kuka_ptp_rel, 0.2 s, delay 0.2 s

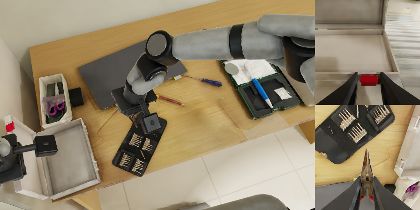R joints -80 18 -90 -83 -33 -38 -40, 382 61 149, -1 22 -98, -24 95 21, 15. L joints -99 84 -112 -117 6 28 -56, 274 353 194, -1 11 -99, -99 -12 -1, 30. Camera 27 74 851, 45 -12 -88, -25 -97 0

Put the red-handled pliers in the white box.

R: PTP_REL {A1 8.91, A2 -10.92, A3 4.32, A4 9.38, A5 -4.71, A6 1.97, A7 -4.31}
R: GRIP(0.0)
L: GRIP(24.4)
